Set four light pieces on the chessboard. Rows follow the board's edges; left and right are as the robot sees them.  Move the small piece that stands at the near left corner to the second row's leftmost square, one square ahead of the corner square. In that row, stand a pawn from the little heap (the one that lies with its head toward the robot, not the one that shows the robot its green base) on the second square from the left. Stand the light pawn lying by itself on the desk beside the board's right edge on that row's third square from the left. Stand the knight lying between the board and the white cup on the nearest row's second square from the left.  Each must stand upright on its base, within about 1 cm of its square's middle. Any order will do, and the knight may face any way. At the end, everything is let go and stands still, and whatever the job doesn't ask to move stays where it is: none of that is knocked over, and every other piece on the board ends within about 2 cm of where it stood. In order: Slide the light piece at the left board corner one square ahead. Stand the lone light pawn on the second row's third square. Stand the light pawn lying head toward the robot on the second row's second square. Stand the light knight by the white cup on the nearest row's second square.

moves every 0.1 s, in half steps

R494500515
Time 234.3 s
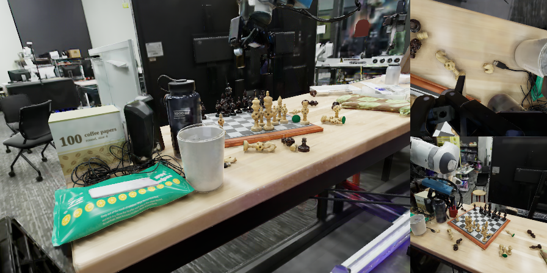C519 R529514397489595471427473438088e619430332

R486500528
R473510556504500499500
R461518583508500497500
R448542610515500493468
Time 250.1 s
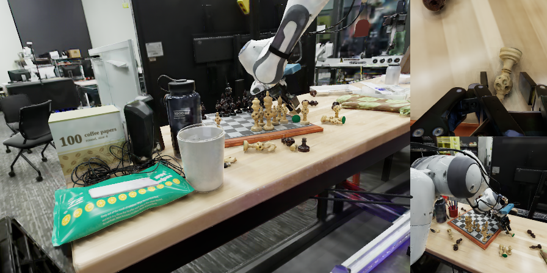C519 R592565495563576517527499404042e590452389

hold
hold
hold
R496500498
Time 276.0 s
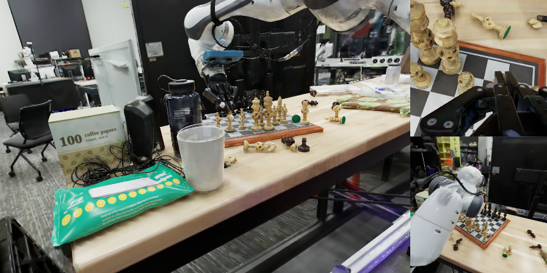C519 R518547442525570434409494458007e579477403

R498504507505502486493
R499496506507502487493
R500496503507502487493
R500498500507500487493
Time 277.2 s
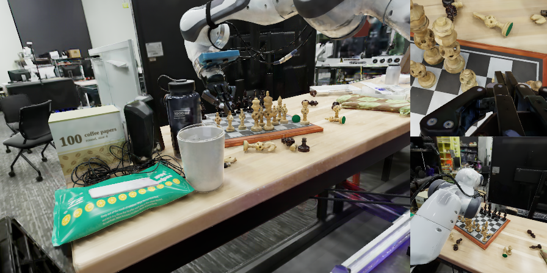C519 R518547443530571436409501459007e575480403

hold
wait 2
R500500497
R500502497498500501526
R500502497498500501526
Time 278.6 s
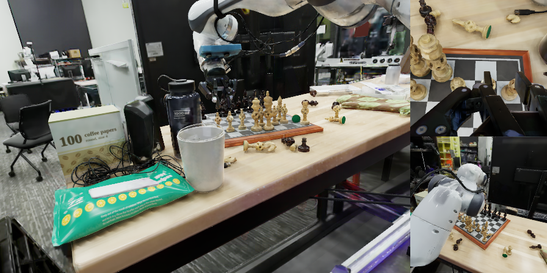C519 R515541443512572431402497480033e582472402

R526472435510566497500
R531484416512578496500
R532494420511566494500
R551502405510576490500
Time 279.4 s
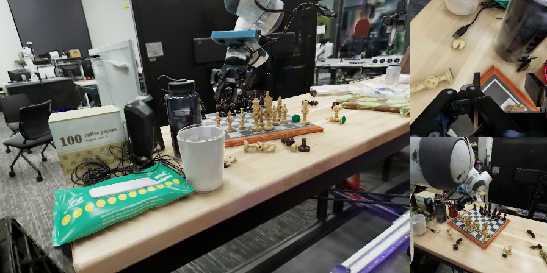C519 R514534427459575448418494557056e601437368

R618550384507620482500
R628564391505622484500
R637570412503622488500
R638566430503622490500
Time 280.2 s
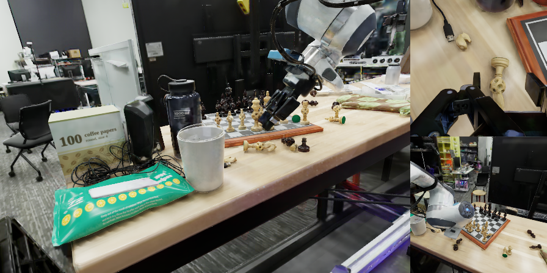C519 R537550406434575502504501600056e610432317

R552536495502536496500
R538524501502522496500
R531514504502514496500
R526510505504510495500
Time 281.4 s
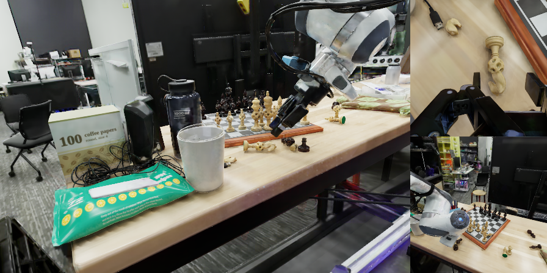C519 R544554406436576513519500598056e611434312

hold
hold
hold
R488514501500498500488
R477526503500498500488
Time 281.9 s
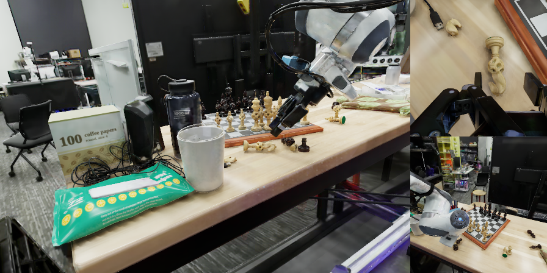C519 R543554405436576513519500598053e611434312

R464542505500496500491
R450554511
R449554516
R450552521
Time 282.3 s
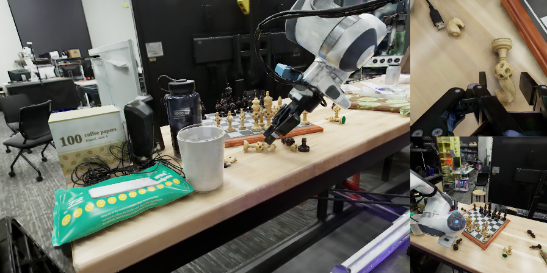C519 R539560404436576513519499598044e608432320

R459544522
R464538522500496500500
R475526519
R482518519
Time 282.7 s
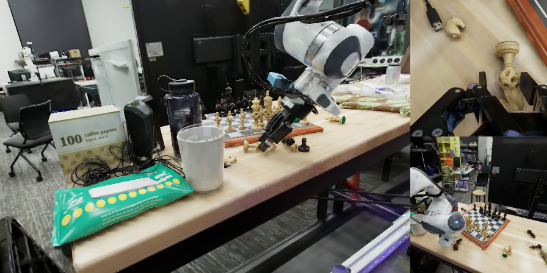C519 R535564405437577511517500598044e605430329

R487510520
R492506519
R493504518
R493504518
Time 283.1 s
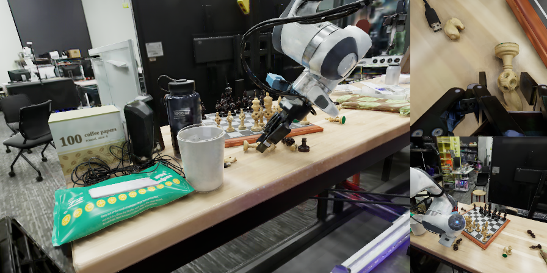C519 R534565405437577511517500599044e604430332

R494504515
R496504511
R496504505
hold
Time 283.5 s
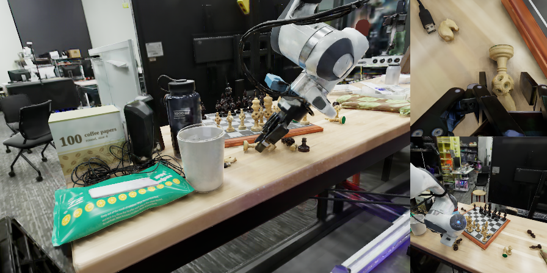C519 R534565407436576511517500599044e603430334

hold
hold
hold
hold
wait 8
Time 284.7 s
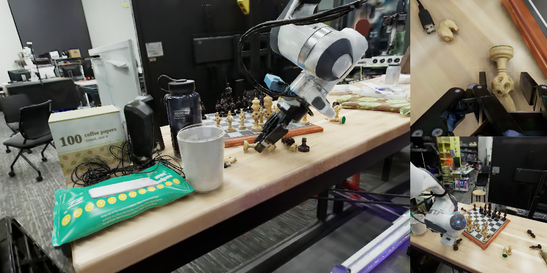C519 R533565407436576511517500599044e603430335

hold
R503500498
R502502496
R502502496
R502502496497500500460
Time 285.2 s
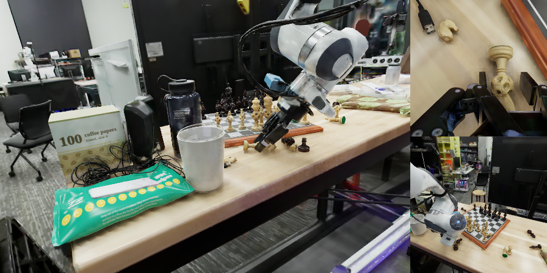C519 R533565407436576511517499599042e603430334

R502502496498500501460
R500500497498500501460
R500500497498500501470
R499498498498500501475
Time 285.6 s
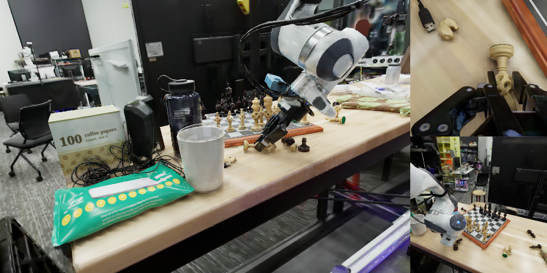C519 R534566407436576511517500599025e604430334

R499500498498500501475
R499486498499496498475
R500472500499494496490
R500458503499482488490
R499450506498472484490
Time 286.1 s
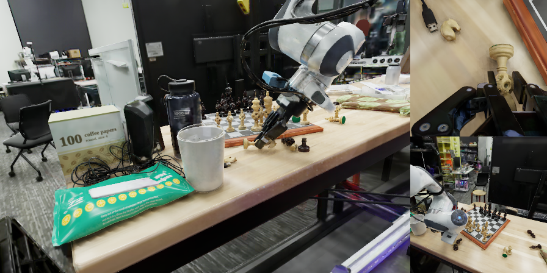C519 R534563407439579507512500599025e604430331

R500448510501454472490
R499448516502440463490
R500452526508426451490
R500458536513418445490
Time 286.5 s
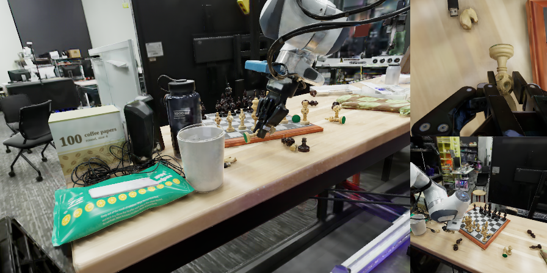C519 R535555408458591493479497598025e605431327

R498466540522414440490
R490472540528412438490
R480476540538412438490
R474476542545414440490
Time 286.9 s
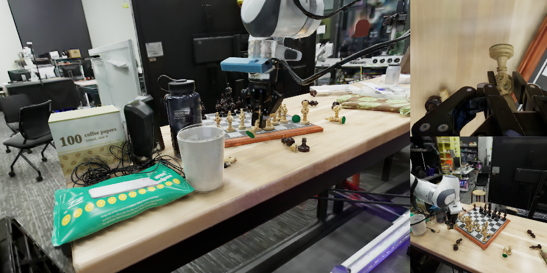C519 R536550413494600501437495577025e601431327

R468476547555418443490
R464476555563422447490e470506498
R452476569573430451490e460510490
R443478577580434456490
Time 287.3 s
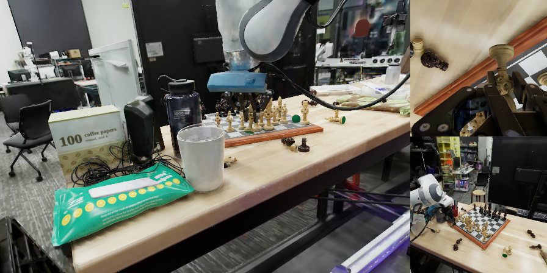C519 R531547420517591538411497545025e596433325

R439488578577446466490
R439496575572456472490
R452510565555468480490
R460518556543478484490
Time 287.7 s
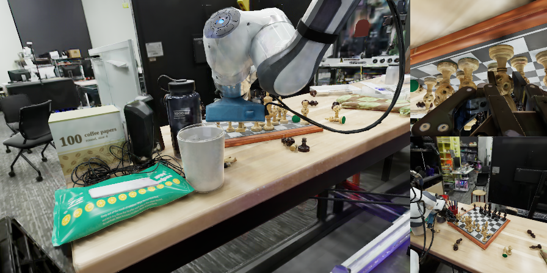C519 R525550428517570569403498526025e584438319

R469518544530484490490
R470514536521488494490
R470502526513490497490
R467494520507492500490
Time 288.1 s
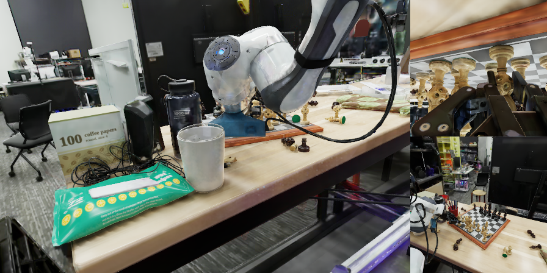C519 R525553431518562576403500523025e574444313

R468494514501492502490
R469494512500492503490
R467494510498492504490
R467494510498492504490
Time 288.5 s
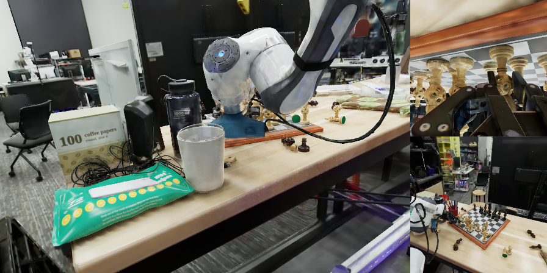C519 R524553432518561577403500522025e573445312

R473494508498494501490
R482494506
R488496501
R494500499
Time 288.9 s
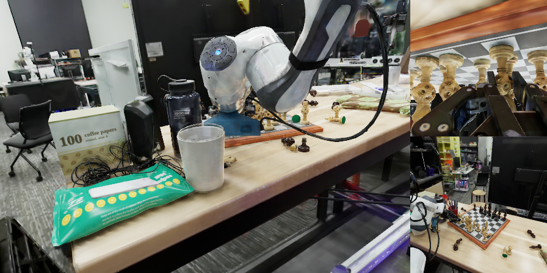C519 R521552433516560578402499520025e572446313

hold
R503502498
hold
hold
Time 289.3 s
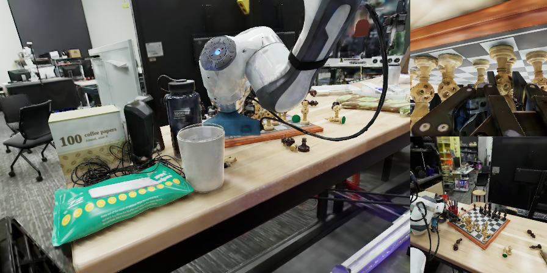C519 R520552433515561578402500520025e572446314

hold
hold
hold
hold
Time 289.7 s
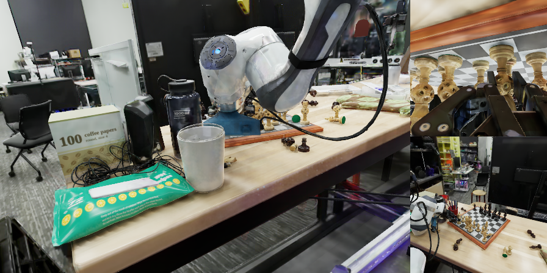C519 R520552433515561577402500519025e572445314

hold
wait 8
R499498496
R501498492
R500500493
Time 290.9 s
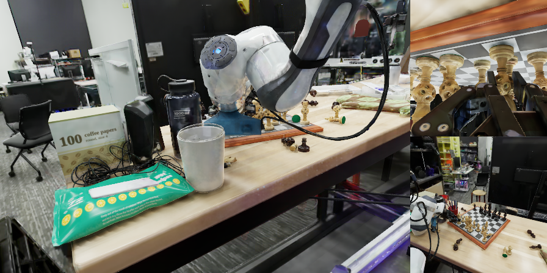C519 R521552432515561577402500520025e573445314

R501504494
R502504499501500502522
R502504499501502502522
R500502500501502502522
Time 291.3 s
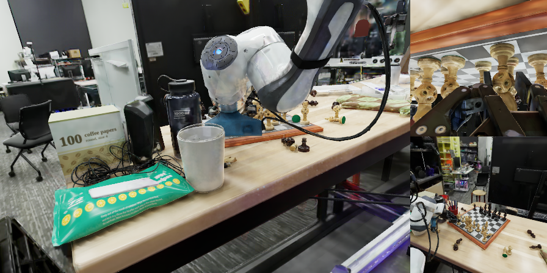C519 R521552432516561577402500519034e573445314

R498500501501500502514
R497484492500500503500
R495466486497500502500
R496438485483496508500
